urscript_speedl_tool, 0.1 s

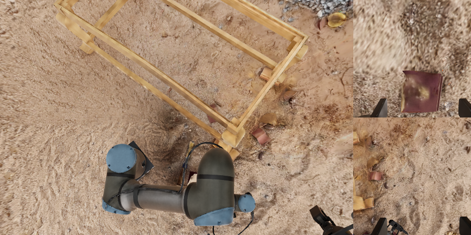R 458 846 -71, 36 89 28, 63 -1 -78, 88. L 264 1500 -29, -11 99 -3, 10 -1 -99, 88. Camera 1554, 0 96 29, 100 0 0

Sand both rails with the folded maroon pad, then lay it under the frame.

speedl(in_tool([0.000, 0.000, 0.000, 0.00, 0.00, 0.00]), a=5) # right
rq_move(0) # right
speedl(in_tool([-0.003, -0.001, 0.015, -0.04, 0.03, -0.04]), a=5) # left
rq_move(0) # left
